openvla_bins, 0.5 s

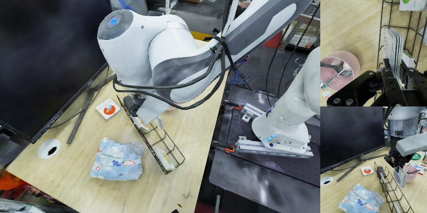R -29 19 566, 14 47 87, -77 60 -20, 16. Camera 684, 0 -58 -82

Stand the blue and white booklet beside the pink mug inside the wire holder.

128 169 158 130 133 133 0
